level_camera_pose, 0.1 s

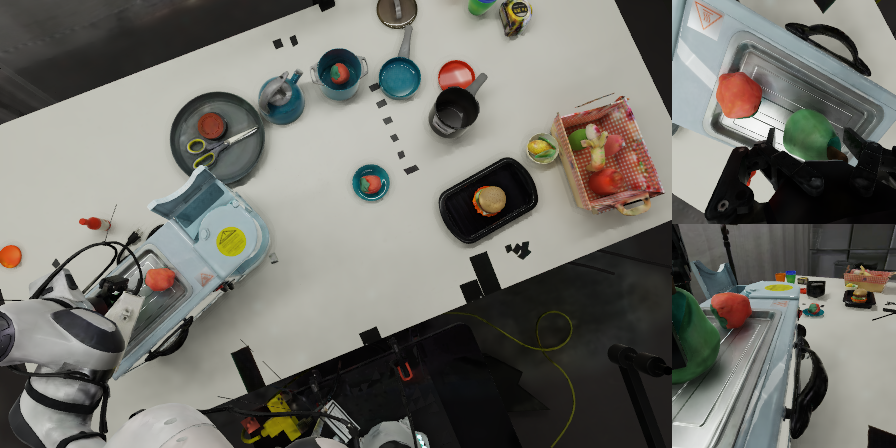R -449 913 -103, 0 100 -1, -33 -1 -94, 88. Camera 1141, 0 100 9, 100 0 0
R388728224500600499467499406088

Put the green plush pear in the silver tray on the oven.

R388720224500600499468499405088
